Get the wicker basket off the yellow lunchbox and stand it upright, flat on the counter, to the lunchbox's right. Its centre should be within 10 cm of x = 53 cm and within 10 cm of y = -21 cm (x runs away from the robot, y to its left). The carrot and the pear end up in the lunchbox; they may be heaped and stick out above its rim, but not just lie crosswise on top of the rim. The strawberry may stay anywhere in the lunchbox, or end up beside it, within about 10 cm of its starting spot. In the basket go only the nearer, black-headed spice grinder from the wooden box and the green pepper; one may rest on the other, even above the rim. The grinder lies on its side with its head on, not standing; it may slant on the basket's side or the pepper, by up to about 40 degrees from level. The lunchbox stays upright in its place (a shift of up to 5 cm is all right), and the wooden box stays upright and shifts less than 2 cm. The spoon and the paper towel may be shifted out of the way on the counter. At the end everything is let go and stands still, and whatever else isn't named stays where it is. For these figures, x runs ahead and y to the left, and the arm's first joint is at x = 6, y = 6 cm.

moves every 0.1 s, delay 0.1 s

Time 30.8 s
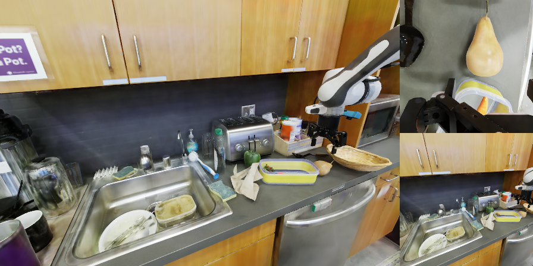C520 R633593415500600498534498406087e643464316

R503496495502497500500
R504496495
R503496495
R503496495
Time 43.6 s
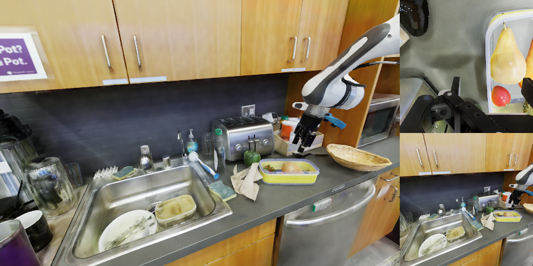C520 R612590426472595516473508404076e641465319

R547485539515518518500
R544485539515520516500
R542486541514522515500
R541488543513523514500
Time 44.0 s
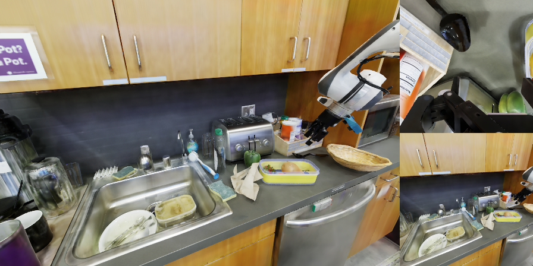C520 R627586437460584537451515414076e643465319

R541489546512525512500
R542491547511526511500
R542492548510528510500
R543492548510529510500
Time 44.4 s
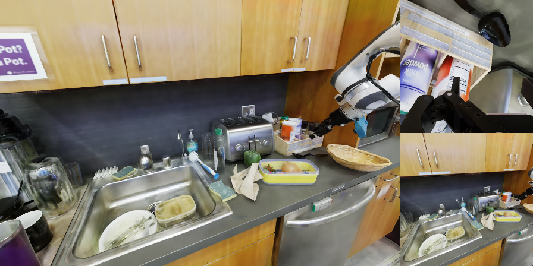C520 R640582447462572558426515434076e643466324

R544492548509530510500
R545492548509531509500
R546493547509531509500
R546493547508532508500
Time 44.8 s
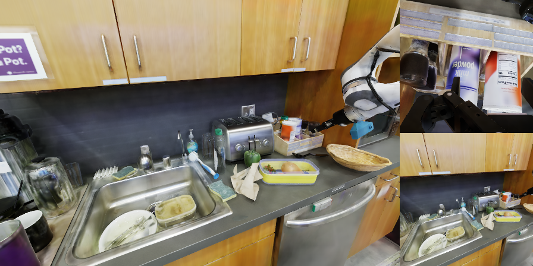C520 R653580458476562575407509463076e641468331

R544493544507530508500
R542493543507529507500
R534494537506523505500
R528495531504518503500
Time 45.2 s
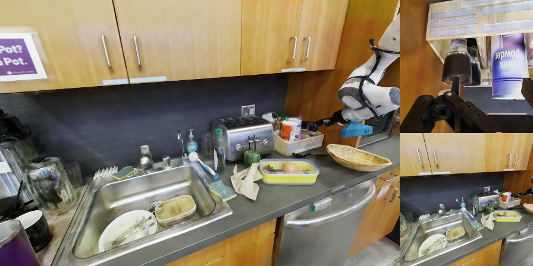C520 R664579468495555583400501494076e638470338

R518496523503510500500
R510495517502505499500
R505495512
R502494509
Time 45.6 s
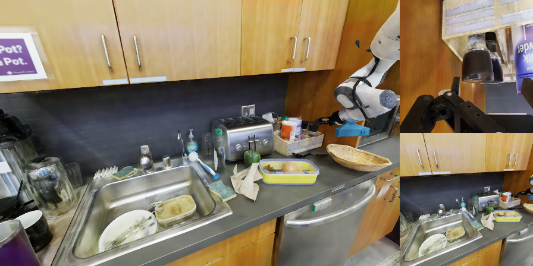C520 R668579472502554584400498503076e637472342

R501493508
R501493508
R500495507
R499497504
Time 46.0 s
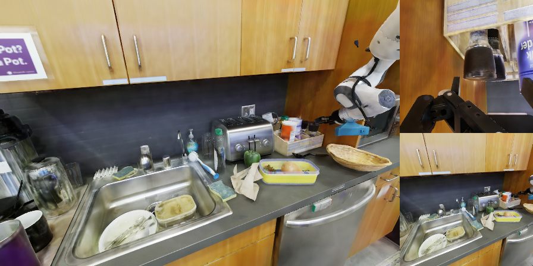C520 R669578473502553585400499503076e636473343

R499500502
hold
hold
hold
